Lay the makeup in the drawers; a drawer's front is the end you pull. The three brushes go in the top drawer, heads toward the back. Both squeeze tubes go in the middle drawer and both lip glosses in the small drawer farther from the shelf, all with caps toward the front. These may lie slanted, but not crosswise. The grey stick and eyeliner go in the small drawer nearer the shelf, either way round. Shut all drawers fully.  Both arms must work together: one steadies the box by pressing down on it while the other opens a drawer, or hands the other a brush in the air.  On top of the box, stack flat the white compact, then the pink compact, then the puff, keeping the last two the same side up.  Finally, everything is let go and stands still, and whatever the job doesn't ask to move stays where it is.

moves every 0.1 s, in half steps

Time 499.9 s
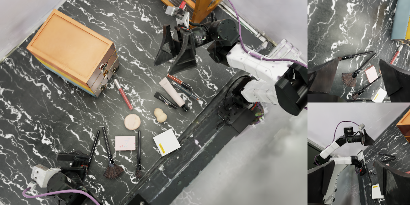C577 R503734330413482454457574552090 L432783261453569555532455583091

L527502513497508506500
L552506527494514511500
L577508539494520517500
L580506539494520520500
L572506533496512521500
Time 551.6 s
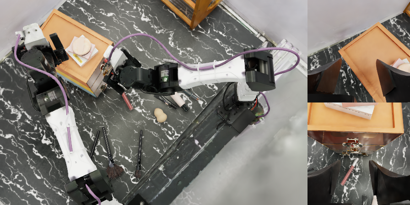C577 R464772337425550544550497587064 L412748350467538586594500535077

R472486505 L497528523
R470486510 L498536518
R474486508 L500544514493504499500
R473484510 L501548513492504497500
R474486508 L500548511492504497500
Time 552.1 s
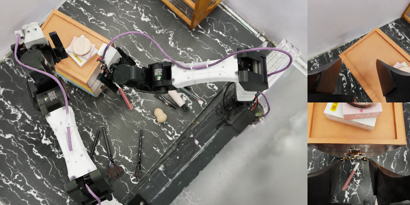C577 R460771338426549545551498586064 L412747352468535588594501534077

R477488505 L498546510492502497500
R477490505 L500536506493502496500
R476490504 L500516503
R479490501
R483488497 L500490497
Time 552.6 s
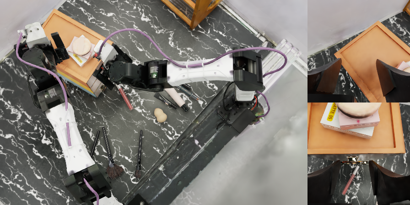C577 R457771341426549547553498585064 L412753353470539587594500533077

R487490493499494501500 L500490497
R489488491499494501500 L500490497
R489490491499494501500 L501490499
R492492491 L501490499
R494494494 L501490499
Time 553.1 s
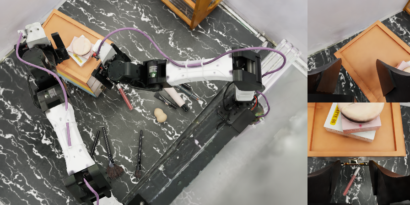C577 R456770340425548546552499586064 L412754353470540587595500533077

R497496494 L500490497
L500488500
L500488500
L500488500
L500490500
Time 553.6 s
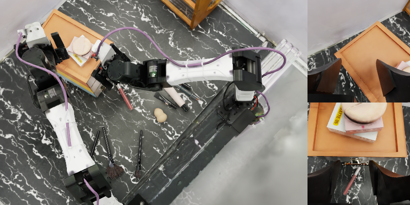C577 R455770340425549544550499586064 L412753353470539587595500533077

L499494499
L499496499
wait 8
R500500503500500500461 L501498499501500501460
R501500501500500500461 L501498499501500501460
R500500500500500500472 L501498499501500501460
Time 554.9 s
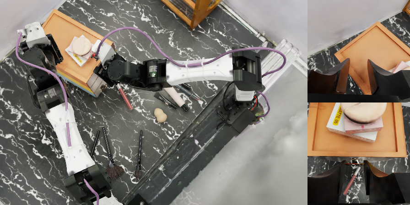C577 R456770340425549544550499586039 L412753353470539587595500533037

R499500499500500500486 L500498500501500501461
R500500500500500500486 L500516500501500501465
R500500500500500500486 L500534500501500501482
L500542500
L500536500
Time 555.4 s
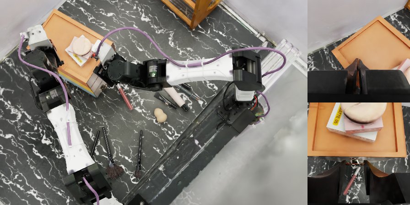C577 R456770340425549544550499586039 L412758352470540587595500533000

L500528497500500500500
L503534492493500499500
L506548483486498494500
L510562479479500490500
L509562477479498490500
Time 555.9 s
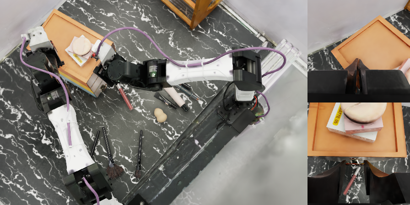C577 R456770340425549544550499586039 L412758352470538587595500533000

L510574473475498488500
L513582470472500488500
L513590468469498486500
L513590468469498486500
L513594468468498484500
L515600466465498484500
L515606463463498483500
L516612462461498483500
L516616459461498483500
L516618459459498481500
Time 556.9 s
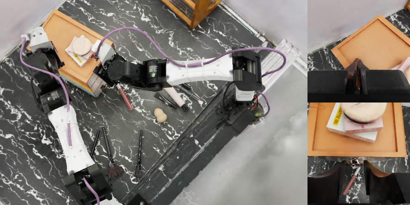C577 R456770340425549544550499586039 L413758352470539587595500533000

L516618459461498483500
L517616461461498483500
L517616461461498483500
L516616462461498483500
L516616462461498483500
L515614463461498483500
L515612463463500483500
L516612465463500483500
R520500492 L515612463462500484500
R537502483 L516612465462498484500
R563502470 L515612463462498484500
R588502459 L515612463463498483500
R587502460 L516612465463500483500
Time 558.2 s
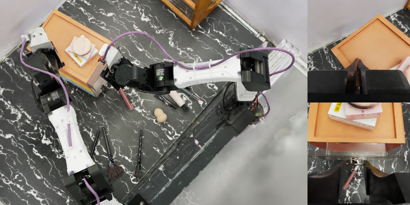C577 R462770336424549544550499587039 L413758352470539587595500533000

R588502459 L516612465463500483500
R587502457 L516612465462498484500
R584502460 L513612465462498484500
R588502456 L513612465462498484500
R590502454 L516612465463500483500
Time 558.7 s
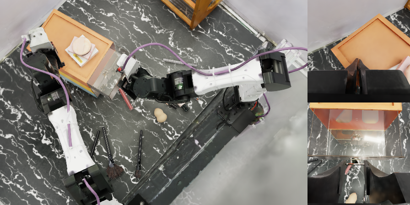C577 R475770329425549544550499587039 L413758351470539587595500533000

R585502459 L516612465463500483500
R588502456 L516612465463500483500
R590502454 L513612465462498484500
R574502464 L513612465462498484500
R567502465 L513612465462498484500
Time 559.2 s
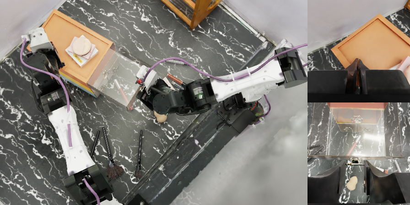C577 R489770320425549544550499586039 L413758351470539587595500533000

R557502467 L515612466463498483500
R544502476 L515612466463500483500
R533502485 L515612466463500483500
R520500495 L510584473470500487500
R514500497 L509556480480500491500
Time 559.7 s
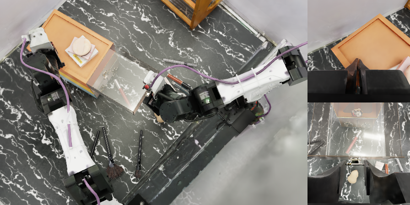C577 R493770317425549545551499586039 L413758351470539587595500533000

R516502499 L507528487490500496500
R516500499 L504504493497500500500
R513500499 L500484497503500503500
R508500500 L499466501508500506500
L497452506513500507500
L497452506513500507500
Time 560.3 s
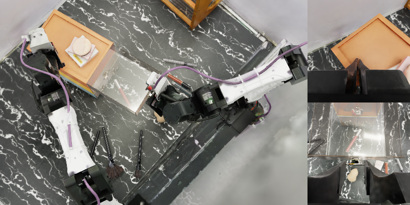C577 R495770316425549544550499586039 L413758351470539587595500533000

L496442510517500509500
L494432511520500509500
L496426513521500510500
L496424513522500512500
L496420513522500512500
L494418511522500512500
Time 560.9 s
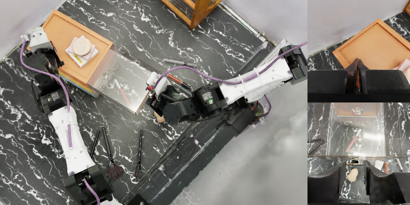C577 R495770316425549544550499586039 L413756352469536588595501533000

L496418510522500512500
L496416510522500512500
L497418508521500510500
L497422508520500509500
L497426506518500510500
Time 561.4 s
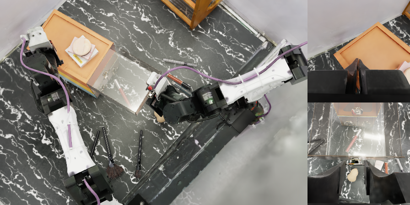C577 R495770316425549544550499586039 L412754353469533589595501533000

L497428506518500510500
L497430506517500509500
L497432506517500509500
L499438504515500507500
L500452503511500506500
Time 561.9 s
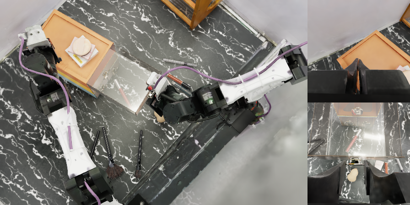C577 R495770316425549544550499586039 L412747354468527591594502533000

L500476500506500503500
hold
L500518503
L499522501
L499522501
L500522503
L500522503
L500520503
L499520501
L499520501
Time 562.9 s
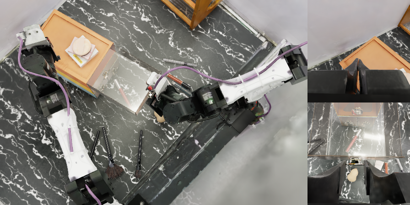C577 R495770316425549544550499586039 L412743353468523592594502533000

L499518501
L499516501
L500516503
L500514503
L500510503
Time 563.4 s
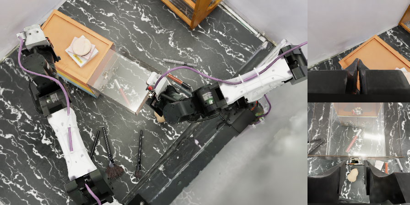C577 R495770316425549544550499586039 L412744354468525591594502533000

L499506501
hold
hold
hold
hold
R500502503500502500518 L507504470492504500530
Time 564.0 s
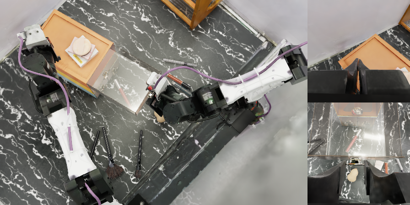C577 R495770316425549544550499586040 L412745354468525591594502533002

R500500503500502500518 L512508441483510500530
R500500500500502500516 L512508441483510500526
R499506490494496500500 L524500421480514500500
R497508486492496500500 L524482410482516501500
R497508486492494500500 L532484396479520501500
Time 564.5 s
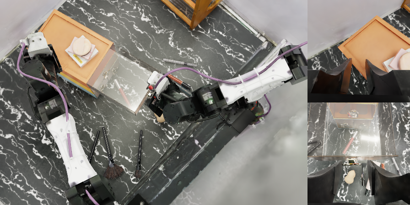C577 R495769318426546548553496585056 L414751344473538588596505528029

R497506486492494500500 L529482413483518500500
R507496482493494499500 L533500417480518500500
R520484478493492499500 L539522420476520498500
R530472473494494497500 L546544410470522498500
R529470478496494499500 L539534423476518498500
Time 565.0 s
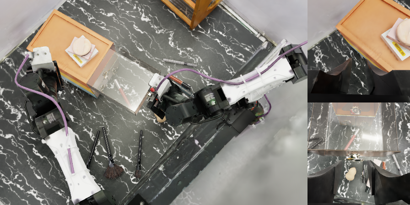C577 R497769316425548545550497587056 L418755330480551584598508518029

R534470486496488496500 L539528423477518497500
R541476496497482491500 L540526424479520498500
R551478498499476487500 L546538416475522497500
R544486496502476487500 L540532427479518498500
R542502500504474482500 L542534428477518497500
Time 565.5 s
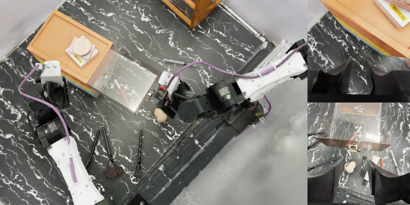C577 R504763315421549537542499591056 L423763319487563576599509509029

R540518503506470477500 L543538427477518497500
R544526508507466473500 L548546417475520497500
R538524508506470477500 L542536428479518496500
R537524506507468479500 L542536428479518496500
R534528503507466479500 L543536427479518496500
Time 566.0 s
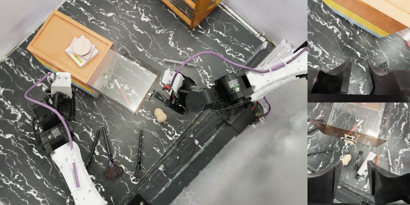C577 R509765316421555527528494596056 L428771308494574567600509499029

R538532505506462477500 L550550417475518494500
R534526503506468480500 L545538428479516496500
R533526502504466482500 L543538430479516496500
R534528500504462482500 L542540428477516497500
R537536503504458479500 L545550417473518495500
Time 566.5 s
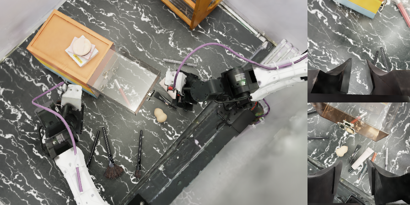C577 R514769319422561516512490599056 L434781297500583556599507490029

R533528502503466483500 L540540427476514495500
R531530495503462483500 L538544427476514498500
R531532492502460484500 L539546425475514500500
R535538499503456483500 L545556417472516500500
R531532500502464484500 L540544430476514498500
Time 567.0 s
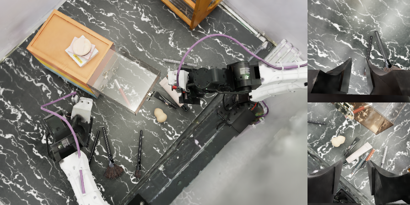C577 R519773322425566505496488599056 L439790286505590542598503481029

R534534495500458486500 L536552440479514498500
R535542493499452484500 L532560444482512498500
R537544495499452484500 L530560448482512498500
R541552499499446484500 L523558463489508500500
R542558495497436486500 L510550485497506503500
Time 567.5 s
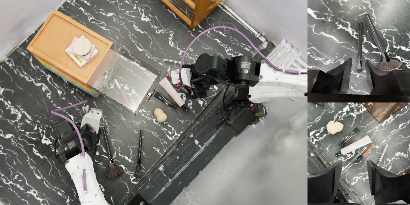C577 R524780327431572493477487596056 L444801277509595531597499476029

R545564492495432486500 L506536494
R543560489493434487500 L506524494
R534550481492438491500 L506510497
R524534471490448496500 L509510494
R522526473489458497500 L511510489
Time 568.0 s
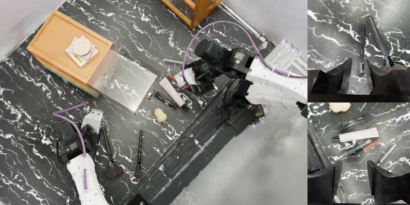C577 R530790330441577477452489587056 L443804278507594533597502475029

R519520476489464500500 L513510487496502496500
R519520479487468498500 L513510487496502496500
R520520480487472498500 L509504492
R519518476487474498500 L506502494
R519518476486476497500 L506500497
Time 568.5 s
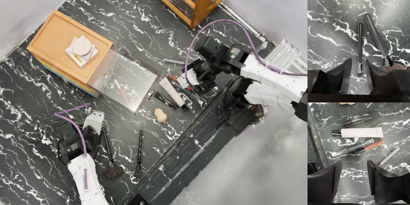C577 R532794331445578470441490580056 L444805277508594532597501475029

R519516476486478497500 L506500497
R516512476484480498500 L506500497
R514508475486484500500 L506500497
R512504472484488501500 L503500497
R510500470484492501500
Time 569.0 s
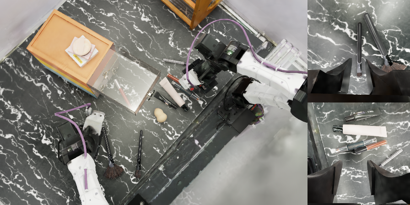C577 R533797332448579467436490576056 L444805276508595531597500474029

R509498472483492500500
R509496472484494498500
R509496472484494498500
R506496475486496500500
R503496483489498500500
